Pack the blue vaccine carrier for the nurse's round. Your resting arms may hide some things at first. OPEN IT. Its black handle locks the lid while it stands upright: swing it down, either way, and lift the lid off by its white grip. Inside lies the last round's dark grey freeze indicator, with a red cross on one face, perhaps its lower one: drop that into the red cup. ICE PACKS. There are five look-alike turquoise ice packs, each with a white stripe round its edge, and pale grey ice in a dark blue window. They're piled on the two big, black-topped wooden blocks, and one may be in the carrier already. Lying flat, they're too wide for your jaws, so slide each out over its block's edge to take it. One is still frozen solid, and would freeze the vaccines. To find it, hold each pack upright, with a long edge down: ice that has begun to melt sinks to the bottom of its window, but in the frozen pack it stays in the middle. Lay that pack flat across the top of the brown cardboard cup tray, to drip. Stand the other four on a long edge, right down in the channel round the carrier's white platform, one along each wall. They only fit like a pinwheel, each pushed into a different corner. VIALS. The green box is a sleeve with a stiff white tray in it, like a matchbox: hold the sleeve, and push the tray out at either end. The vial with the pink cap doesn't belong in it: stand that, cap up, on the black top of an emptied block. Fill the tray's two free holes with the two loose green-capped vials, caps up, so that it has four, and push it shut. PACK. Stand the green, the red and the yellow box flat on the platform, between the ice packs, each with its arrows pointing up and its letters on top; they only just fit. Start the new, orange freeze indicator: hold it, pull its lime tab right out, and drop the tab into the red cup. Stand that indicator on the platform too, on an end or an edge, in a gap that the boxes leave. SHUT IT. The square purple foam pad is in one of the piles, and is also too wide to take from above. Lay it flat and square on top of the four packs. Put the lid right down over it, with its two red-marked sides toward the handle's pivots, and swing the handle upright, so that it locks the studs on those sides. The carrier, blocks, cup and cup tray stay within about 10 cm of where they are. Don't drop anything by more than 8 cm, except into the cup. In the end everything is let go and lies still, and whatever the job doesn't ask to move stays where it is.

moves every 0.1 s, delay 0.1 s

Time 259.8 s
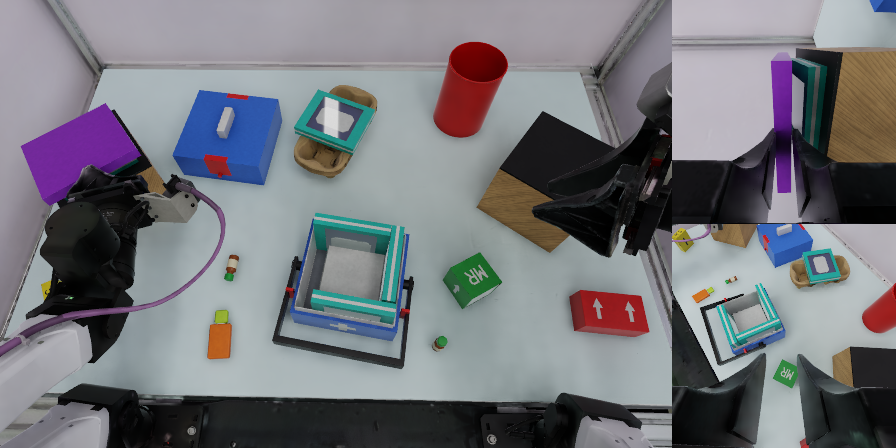C563 R553596303425538554558500581034 L410632336478516596510598486016

hold
L500498500
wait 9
L501491497498499500490
L503484494496499500490
L512471496493501497490
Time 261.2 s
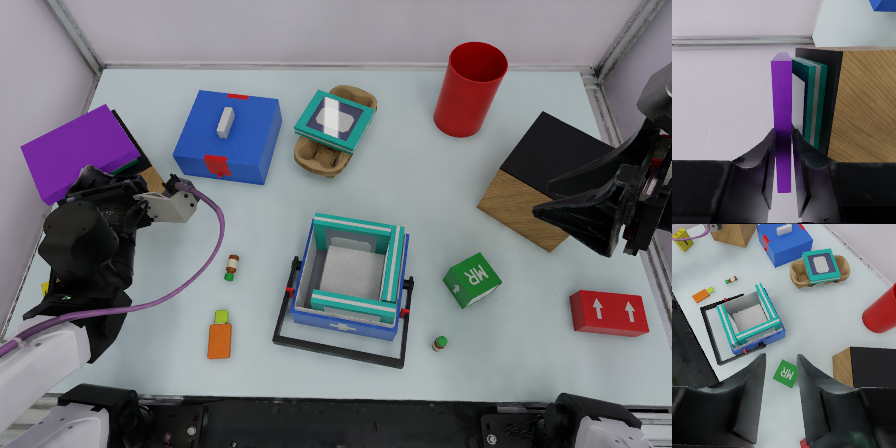C563 R553596303425538554558500581034 L410631336478517596511598485016

L519467499490504495490
L536469514484509490490
L547477525478513486490
L560488533472516483490
L569499534468518481490
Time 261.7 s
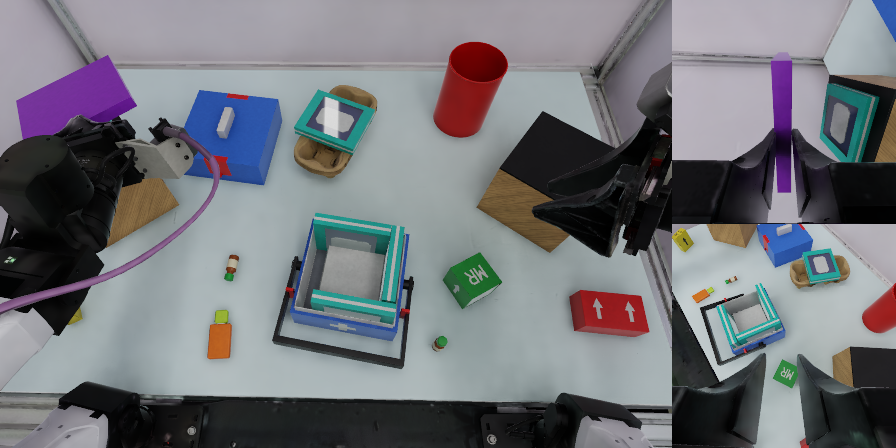C563 R553596303425538554558500581034 L420607342488522597520596481016

L577511526463517479490
L581517518460516478490
L585524506457514478490
L587530496455513479490
L587538482452510481490
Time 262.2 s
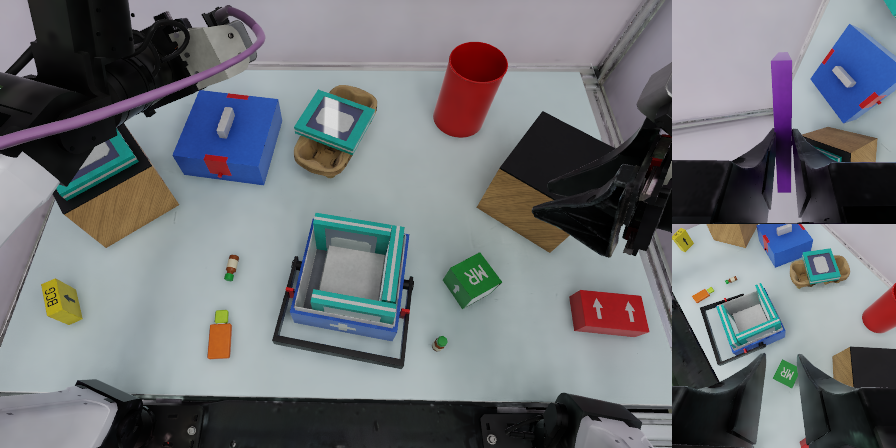C563 R553596303425538554558500581034 L450598357518551584536576446016

L586544471450508483490
L581551460450506486490
L576555451450504488490
L566562448453502492490
L559564448457501494490
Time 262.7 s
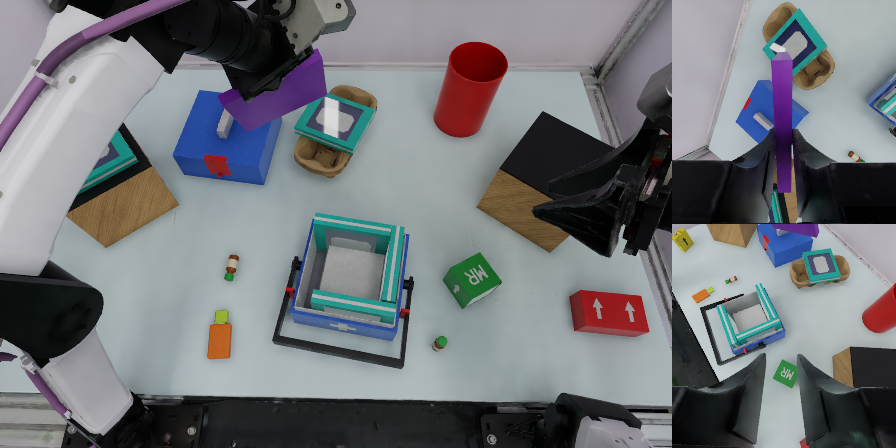C563 R553596303425538554558500581034 L486608352541578547542530414016

L541567461466501499490
L528566475474501502490
L515559489482501504490
L508558497486501506490
L505549497489501506490
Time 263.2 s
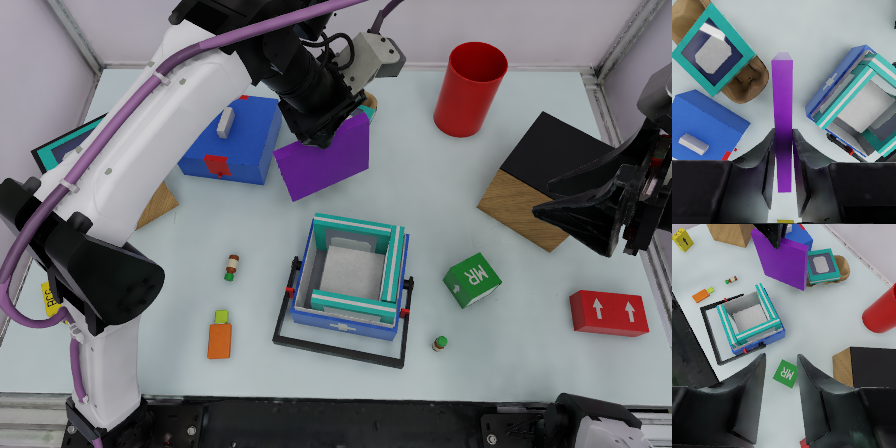C563 R553596303425538554558500581034 L497625344541587525542506409016

L503540495491502505490
L502529493492502504490
L501521493494502503490
L502518493494502503490
L501518493494502503490
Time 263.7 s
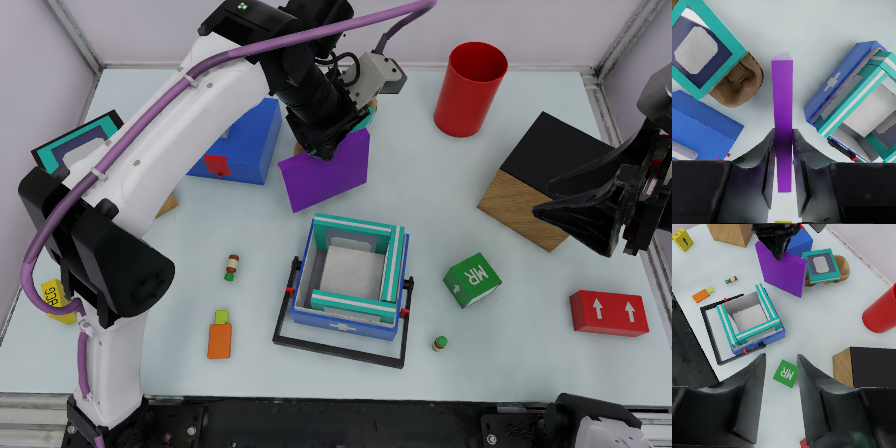C563 R553596303425538554558500581034 L497632345539590522542504409016

L501518493494502503490
L501517493494502503490
L501515492495502502490
L500511492496502502490
L499506493497501501490
L499501496
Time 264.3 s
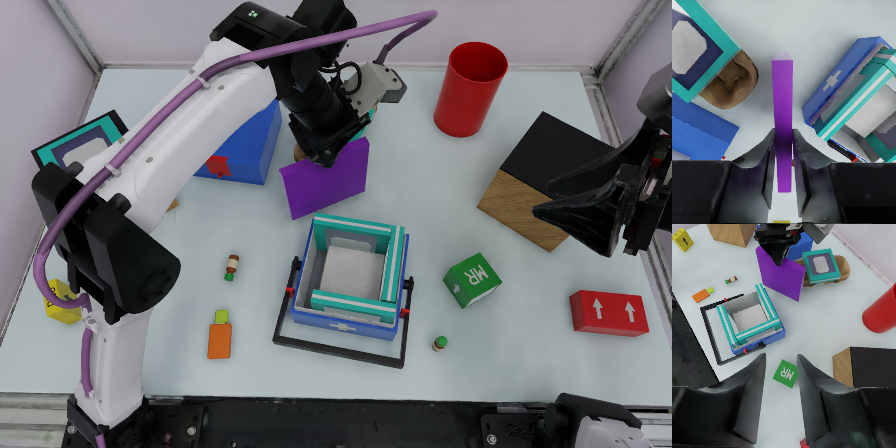C563 R553596303425538554558500581034 L497636344537591518542501409016

L500499497
L499500498
L499499498
L499498499
L500497499
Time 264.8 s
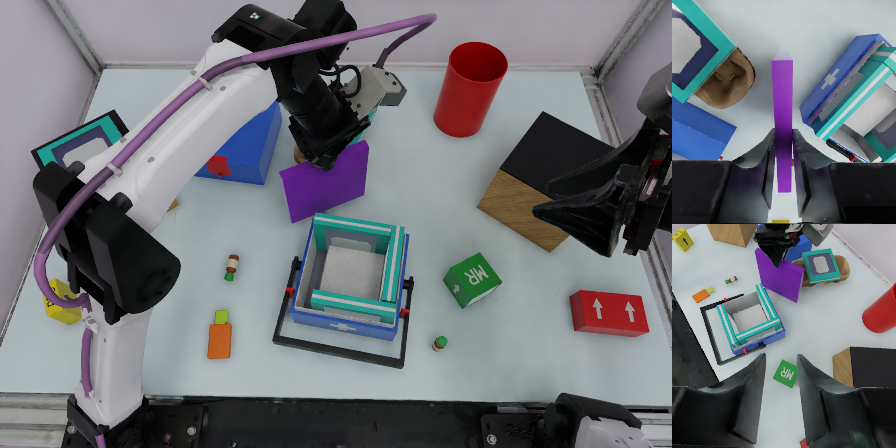C563 R553596303425538554558500581034 L497637343537592516542500409016

L500496500
L500496500
L500496500
L500496500
L503498503502501498490
L505500505504501496490
L504506505504501496490
L504510506504501496490
L504505507505500496490
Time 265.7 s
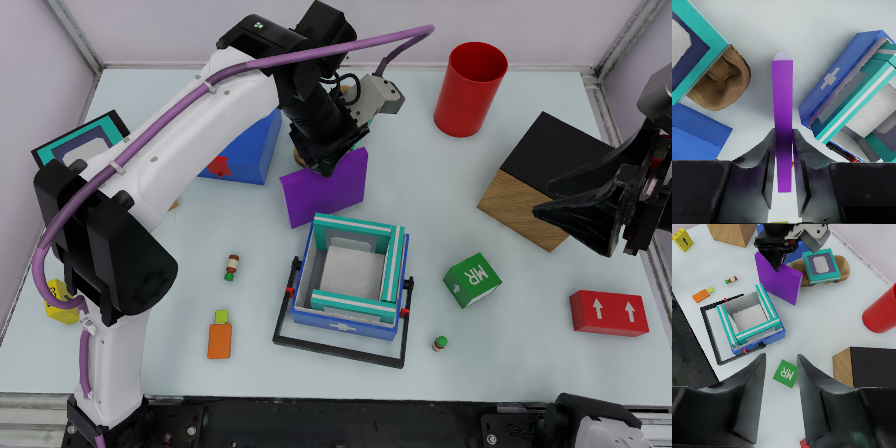C563 R553596303425538554558500581034 L497642342536592514541498409016

L504502508505500496490
L503501506504500497490
L501502505503500498490
L502502504
L502501504
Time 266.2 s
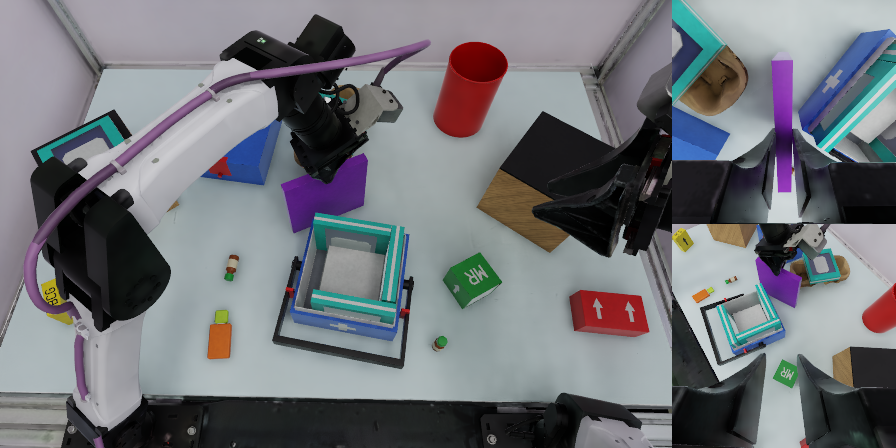C563 R553596303425538554558500581034 L497645342537591515541498409016

L502501504
L501501505
L501501505
L501501505
L501501504
